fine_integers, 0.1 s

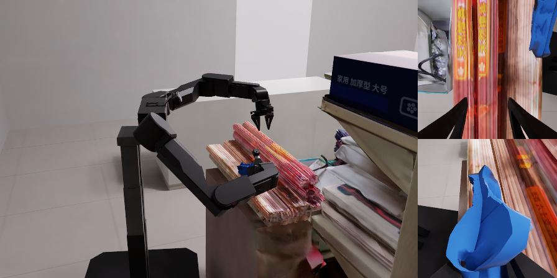R 550 -42 -248, -14 83 -55, 98 17 1, 28. L 643 188 -96, 8 -33 -94, -97 -24 0, 50. Base. Camera 205 -1620 516, 8 94 -34, 100 -9 0
55021,-4197,-24819,-14513,-17405,-7974,2804,64344,18818,-9633,22876,-17919,4006,5026,0,0,0

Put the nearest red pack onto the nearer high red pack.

54799,-4403,-26108,-14685,-17382,-7706,6806,64343,18818,-9638,22881,-17928,3984,5104,0,0,0
